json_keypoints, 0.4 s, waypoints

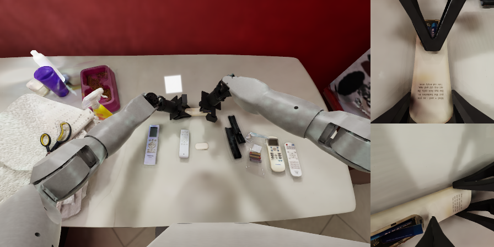R 609 -19 38, 0 46 -89, 7 88 46, 0. L 608 42 12, 6 -82 -57, -100 -4 -5, 44. Base. Head 0 64. Camera 161 58 810, 43 0 -90, 0 -100 0
{"right": {"points": [608.6, -74.5, 144.4, 608.4, -28.0, 33.3, 609.8, -10.3, 42.5]}, "left": {"points": [600.8, 140.3, 80.3, 576.5, 40.4, 10.7, 640.4, 43.1, 13.8]}, "base": [0.0, 0.0, 0.000], "head": [0.000, 1.126]}

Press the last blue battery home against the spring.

{"right": {"points": [612.2, -77.5, 143.1, 610.4, -29.3, 32.7, 611.7, -11.7, 42.2]}, "left": {"points": [600.8, 140.1, 80.2, 598.5, 41.1, 11.8, 618.4, 42.0, 12.7]}, "base": [0.0, 0.0, 0.001], "head": [0.000, 1.127]}
